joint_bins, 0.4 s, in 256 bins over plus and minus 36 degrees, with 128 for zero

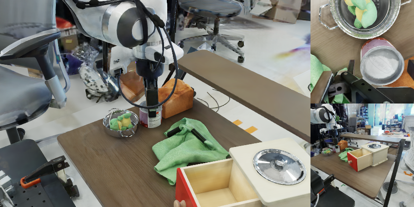R joints 23 44 -6 -98 4 143 44, 634 210 48, 1 0 -100, 47 88 0, 84. Camera 235 -422 546, 46 70 -54, 84 -55 0

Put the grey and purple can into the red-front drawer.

129 123 127 127 126 124 131 129
